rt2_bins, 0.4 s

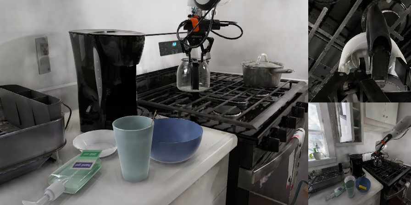R 571 -9 181, 9 -15 -98, 82 57 -1, 48. Camera 28 989 334, 58 -76 -29, -80 -61 -2

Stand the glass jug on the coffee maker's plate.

0 127 131 117 111 117 128 118
